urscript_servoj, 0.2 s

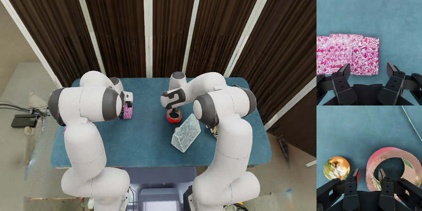R joints 7 30 9 -120 -8 149 54, 554 -79 44, 0 0 -100, -97 -24 0, 36. L joints -1 18 1 -139 -4 159 42, 495 257 51, 3 -2 -100, -99 -13 -3, 67. Camera -152 26 1131, 55 0 -83, 3 -100 3
servoj([0.1306, 0.5173, 0.1600, -2.0990, -0.1445, 2.6036, 0.9410]) # right
rq_move(147) # right
servoj([-0.0125, 0.3169, 0.0214, -2.4332, -0.0675, 2.7748, 0.7309]) # left
rq_move(53) # left

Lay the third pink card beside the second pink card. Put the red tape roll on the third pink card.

rq_move(148) # right
servoj([-0.0508, 0.3741, 0.0378, -2.3799, -0.0395, 2.7527, 0.6734]) # left
